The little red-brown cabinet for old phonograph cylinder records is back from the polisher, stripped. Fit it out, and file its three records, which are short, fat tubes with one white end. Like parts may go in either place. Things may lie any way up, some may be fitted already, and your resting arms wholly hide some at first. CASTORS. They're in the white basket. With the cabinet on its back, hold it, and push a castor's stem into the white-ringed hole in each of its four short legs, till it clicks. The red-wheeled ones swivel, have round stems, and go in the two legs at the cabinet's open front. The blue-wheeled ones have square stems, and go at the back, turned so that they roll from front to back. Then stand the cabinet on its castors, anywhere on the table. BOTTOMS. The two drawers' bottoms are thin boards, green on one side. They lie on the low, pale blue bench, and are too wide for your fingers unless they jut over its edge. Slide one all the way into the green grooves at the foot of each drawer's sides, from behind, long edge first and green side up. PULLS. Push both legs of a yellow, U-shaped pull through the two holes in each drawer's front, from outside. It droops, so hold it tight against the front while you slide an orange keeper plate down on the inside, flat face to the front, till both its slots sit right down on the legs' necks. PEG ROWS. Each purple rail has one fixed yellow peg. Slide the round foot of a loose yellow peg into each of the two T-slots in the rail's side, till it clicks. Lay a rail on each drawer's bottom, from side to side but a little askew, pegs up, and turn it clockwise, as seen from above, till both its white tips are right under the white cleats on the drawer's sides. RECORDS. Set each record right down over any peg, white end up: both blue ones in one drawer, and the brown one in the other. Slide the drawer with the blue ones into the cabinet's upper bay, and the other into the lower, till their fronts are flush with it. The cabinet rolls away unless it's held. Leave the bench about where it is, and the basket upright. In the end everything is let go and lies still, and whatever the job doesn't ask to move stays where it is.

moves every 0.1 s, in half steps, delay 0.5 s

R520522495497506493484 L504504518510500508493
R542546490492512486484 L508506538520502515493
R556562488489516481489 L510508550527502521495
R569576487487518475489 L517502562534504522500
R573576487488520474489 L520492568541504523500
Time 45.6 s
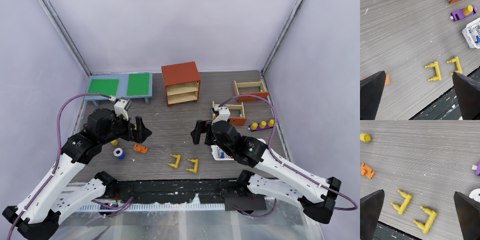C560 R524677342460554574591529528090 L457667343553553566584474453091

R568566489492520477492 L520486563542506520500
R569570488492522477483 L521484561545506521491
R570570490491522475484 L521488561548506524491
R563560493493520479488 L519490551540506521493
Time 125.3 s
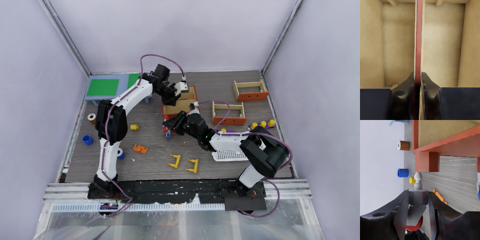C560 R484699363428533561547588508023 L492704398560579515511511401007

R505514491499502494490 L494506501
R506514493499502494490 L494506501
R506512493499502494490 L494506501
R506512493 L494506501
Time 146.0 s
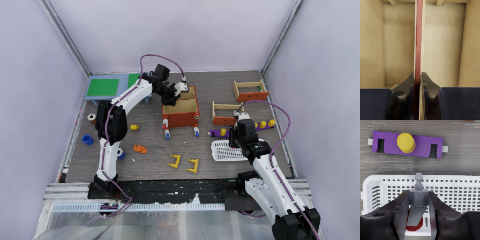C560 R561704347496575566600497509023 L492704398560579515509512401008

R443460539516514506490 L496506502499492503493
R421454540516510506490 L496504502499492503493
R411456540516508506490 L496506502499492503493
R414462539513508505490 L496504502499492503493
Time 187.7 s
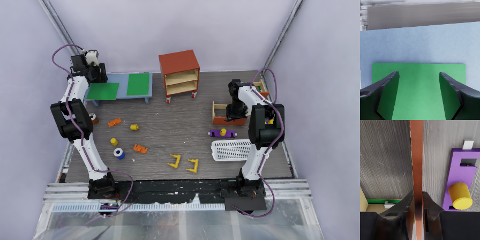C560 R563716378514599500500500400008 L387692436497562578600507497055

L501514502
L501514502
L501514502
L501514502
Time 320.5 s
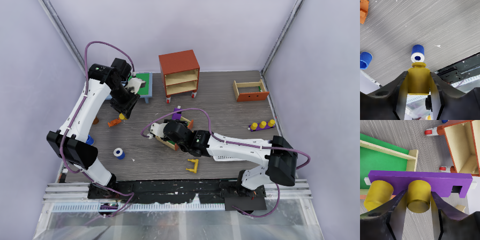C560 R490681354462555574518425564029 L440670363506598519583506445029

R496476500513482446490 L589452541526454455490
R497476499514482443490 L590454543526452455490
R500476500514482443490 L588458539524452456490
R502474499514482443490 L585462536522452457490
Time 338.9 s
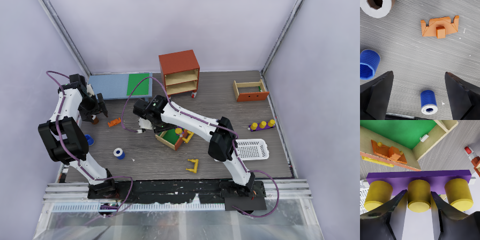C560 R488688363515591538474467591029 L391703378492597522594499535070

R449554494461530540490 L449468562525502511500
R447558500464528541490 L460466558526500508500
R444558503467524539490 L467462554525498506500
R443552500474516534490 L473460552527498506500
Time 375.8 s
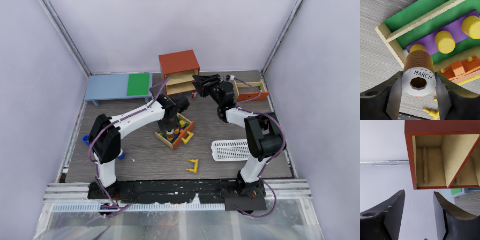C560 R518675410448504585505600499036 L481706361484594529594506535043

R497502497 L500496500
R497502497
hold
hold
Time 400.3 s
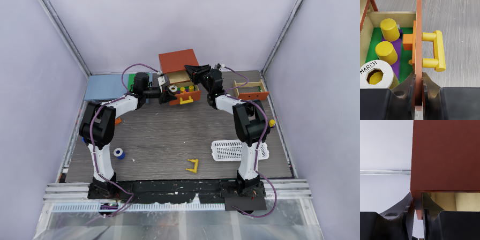C560 R509673428450500587504600502008 L492692402594524525524506403008

L497492512498500496493
L497490512
L495490513
L496488515
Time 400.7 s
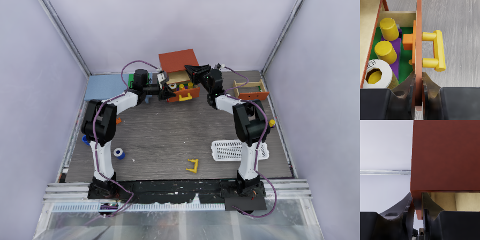C560 R509673428450500587504600502008 L491693407593525525524506403008

L498488510
L499490503
L500490496
L500490496
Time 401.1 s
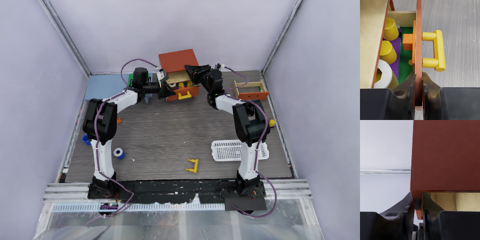C560 R509673428450500587504600502008 L490693410593525526525507403008

L500490496
L502490495
L500490496
L502490495
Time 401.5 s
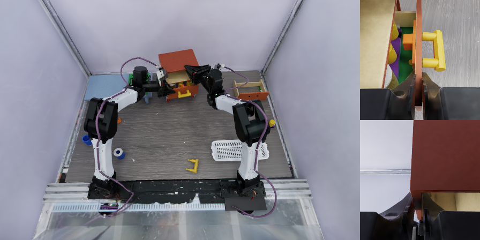C560 R509673428450500586504600502008 L489693412593525526525507404008

L502490495
L502490495
L502490495
L502492495
L502492495
L502492495
L501492497
L501492497
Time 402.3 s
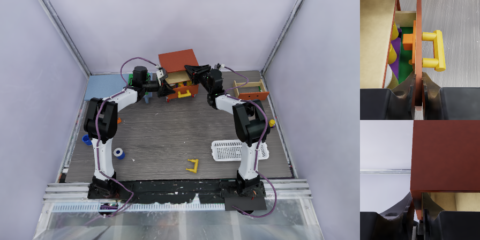C560 R509673428450500586504600502008 L489692412593525526525506403008

L503492497
L503494497
L501494497
L501494497
L501494497
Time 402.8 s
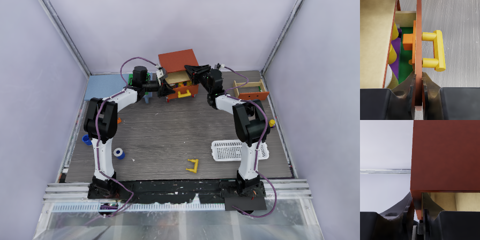C560 R509673428449500586504600502008 L489692412593524526526505403008

L501494497
L501494497
L501494497
L496502502
L491510504500500500493
L491510504500500500515
L494508505500500500515
L494510505500498500513
L493538499490492507500
L495566494479490512500
L494580496474488512500
L494582496473488512500
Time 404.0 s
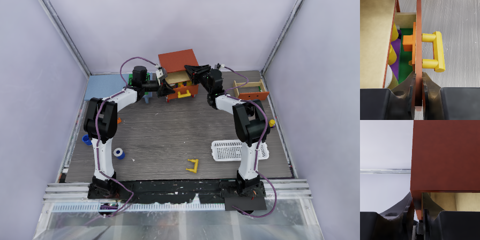C560 R509673428449500586504600502008 L489690412594522525524507403015

L472578486473490512500
L450568477474492512500
L431548479480490509500
L416514490490488507500
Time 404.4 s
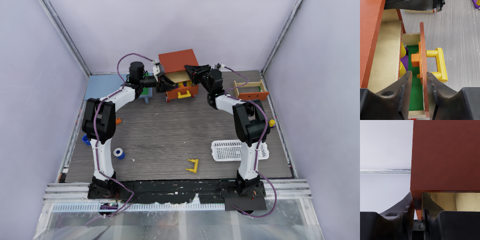C560 R509673428450500586504600502008 L489683413596516523521515403022

L435482488497474503490
L459464481503462501490
L483466477502450499487
L492462488504442498494
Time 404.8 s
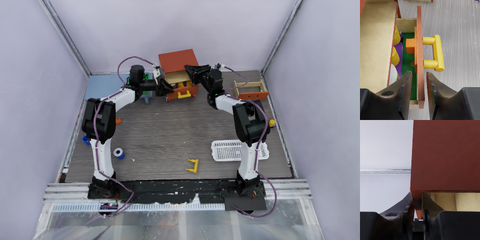C560 R509673428450500586504600502008 L486691411595522525523507403022

L503470492504438498500
L507480490501434497500
L519490503499432498500
L527494516497430499500
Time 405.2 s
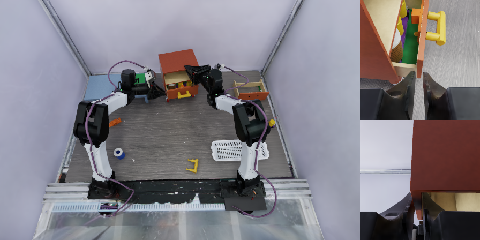C560 R509673428450500586504600502008 L475692408590525535535505407011

L537494529499432498500
L537502529497436499500
L536502530499438498500
L537500534499440498500
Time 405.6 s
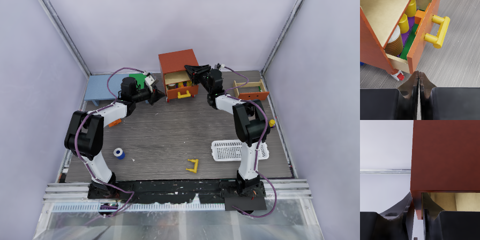C560 R509673428450500586504600502008 L476689403578527556557506418003

L545500537501444497500
L549500535501446497500
L545502532501448497500
L539506528499452498500
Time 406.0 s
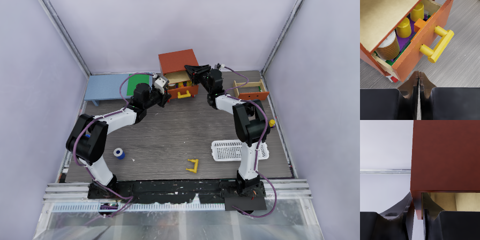C560 R509673428450500586504600502008 L485689402561529574575507435003

L531506525499458498500
L520512524498468496500
L513516525498474496500
L510518522499480498500
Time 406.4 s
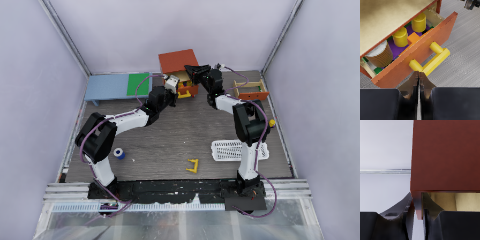C560 R509673428450500586504600502008 L494689404545528585587508451003

L507520521499486498500
L506522517499490498500
L503520516499492498500
L502520519499494498500
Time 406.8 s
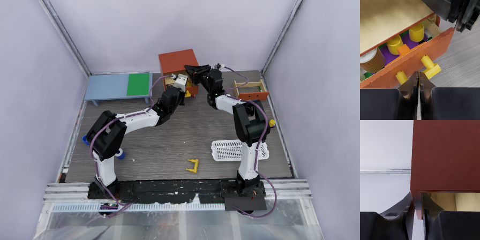C560 R509673428450500586504600502008 L500688407533527591593508464003

L504516518500494496500
L506508517500494496500
L506502517502494495500
L505502515502494495500
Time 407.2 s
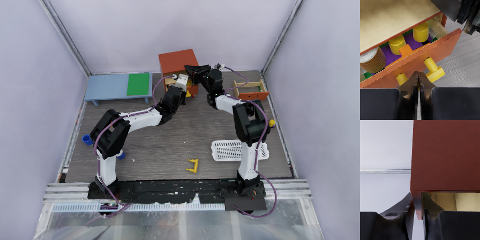C560 R509673428450500586504600502008 L500691409528528592594509468003

L505504515502494495500
L505504515502494495500
L503502512502494495500
L500500509
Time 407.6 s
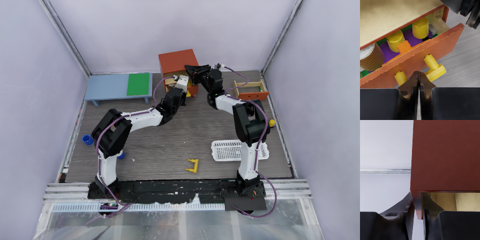C560 R509673428450500586504600502008 L501693409528529591594510468003

L497498503
hold
hold
hold
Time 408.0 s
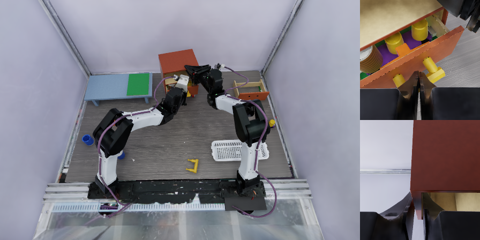C560 R509673428450500586504600502008 L501693410528529592595509469003

hold
L502500504
L501502508501502502500
L501502513
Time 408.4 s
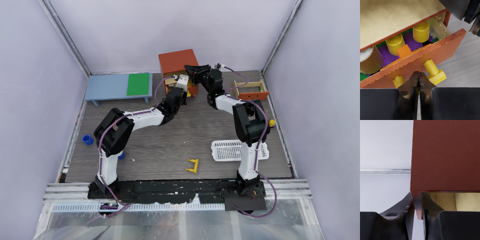C560 R509673428450500586504600502008 L501693410526528592595507470003

L498504516
L496502520
L495500522
L495500522
L492502526
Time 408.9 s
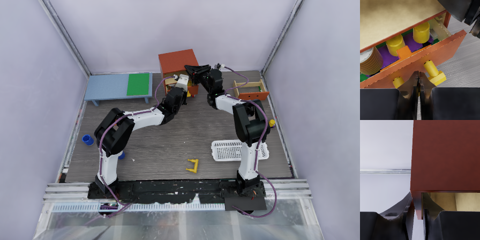C560 R509673428450500586504600502008 L502693411526528592595507471003

L488504527
L486504528498502505500
L486506526496502506500
L486506526496502506500
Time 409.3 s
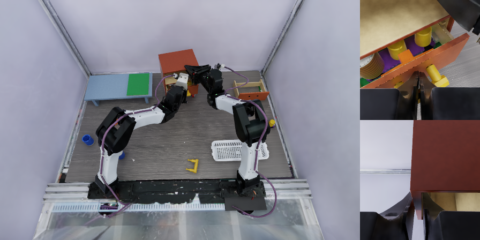C560 R509673428450500586504600502008 L501693414526527593596507471003

L485510524496502506500
L484510523497502508500
L484512518497502508500
L484512518497502508500
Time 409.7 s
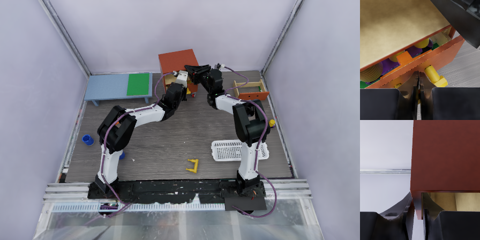C560 R509673428450500586504600502008 L501693417527526593596505471003

L484512518497502508500
L482510519497500508500
L482510515497500508500
L484512509497500508500
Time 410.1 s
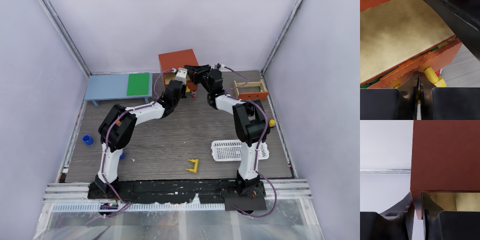C560 R509673428450500586504600502008 L501692421527526593596505471003

L485512507497502508500
L485512507497500508500
L485512507497500508500
L485512507497500508500
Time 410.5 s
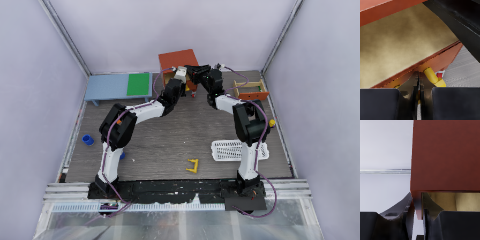C560 R509673428450500586504600502008 L500692423527526593596505471003

L485512507496500506500
L486512504
L486510504
L488508503
L489506505
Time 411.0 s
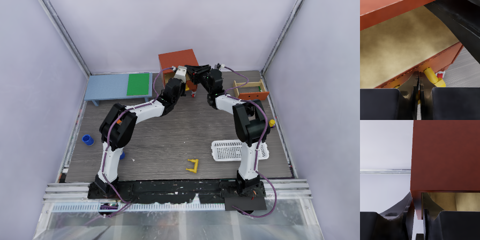C560 R509673428450500586504600502008 L500692423527526593595505471003

L489506505
L491504504
L491502504
L493504503
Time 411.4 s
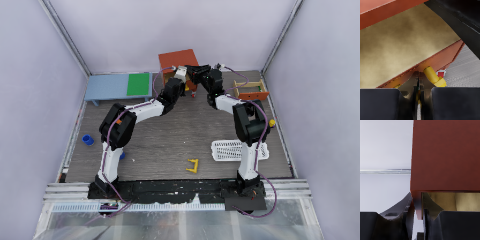C560 R509673428450500586504600502008 L500693423528528592595506469003

L493502503
L493502503
L493502503
L493502503
L495502502
L493500503
L495500502
L495500502
L495500502
L495500502
L495500502
L495500502
L495500502
L495500502
L496500502
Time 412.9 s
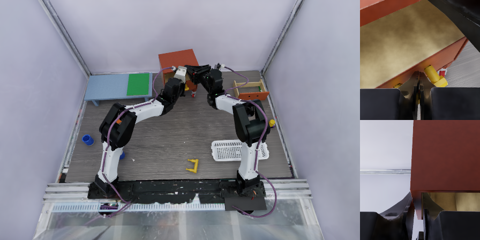C560 R509673428450500586504600502008 L500693423528528592595507469002

L496500502
L496500502
L496500502
L496498502
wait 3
L499494494
L501494487
L503492481498498501500
L503492481
L503488477
L506484473
L507482468500502500500
L507480466
L507480468
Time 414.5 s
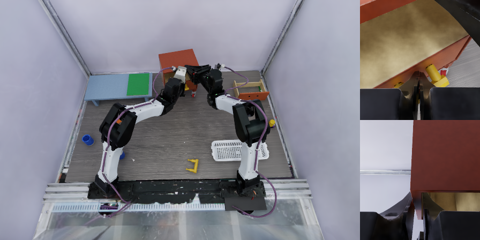C560 R509673428450500587504600502008 L499694423526529592595507470002

L511480466500506500500
L515482469500508500500
L515480469500508500500
L516480468500508500500
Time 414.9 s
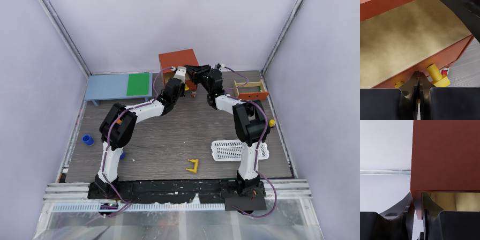C560 R509673428450500587504600502008 L499694423525529592596507472002

L516480468500508500500
L520482471499510498500
L528484474499514498500
L536490477498516496500
L540494482500518496500
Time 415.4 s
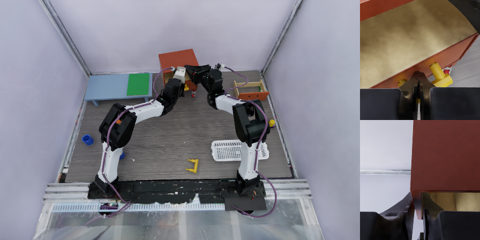C560 R509673428450500587504600502008 L497694423523529593596507474002

L539494484500516496500
L532494488500514496500
L526492490502510495500
L517492494503506497500
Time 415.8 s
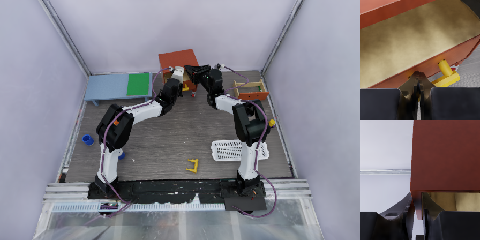C560 R509673428450500587504600502008 L494692422519530594597509478002

L508492499
L502492504
L500492504
L499492503
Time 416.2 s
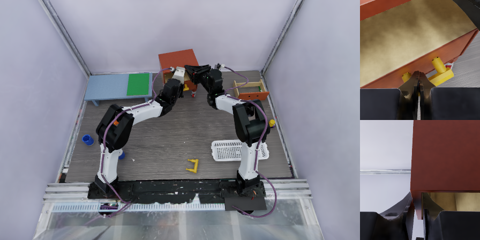C560 R509673428450500587504600502008 L497692420523530592596509473002

L497494503
L497498503
L496500502
hold
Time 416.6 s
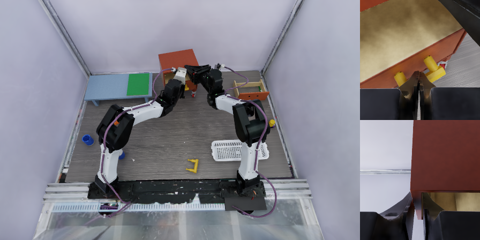C560 R509673428450500586504600502008 L499692420525530592595508471002

hold
L493496479
L488490459499498498500
R500500500500500500527 L486488440
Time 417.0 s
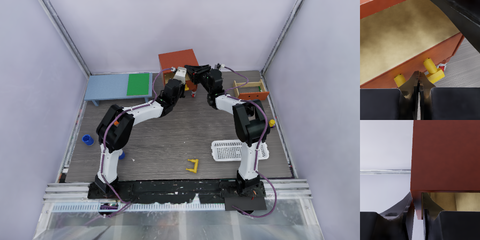C560 R509673428450500586504600502008 L499691420526529592595507471002

R500500500500500500527 L492480433499498498500
R500498500500500500524 L481486443497500499500
R500478500509500505500 L464498455492500501500
R500476500509500505500 L435514479485500505500
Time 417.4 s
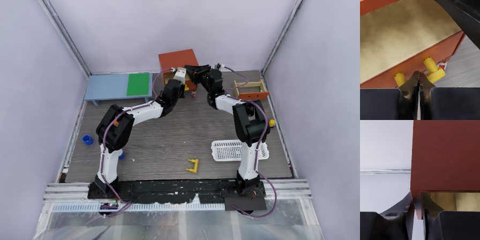C560 R509673428450500586504600502008 L498692418526529592595508471002

R500476500509500505500 L420524497477500508500
R500476500509500505500 L408532511474500510500
R500476500509500505500 L402542516470502511496
R500476500509500505500 L407550513466504513500
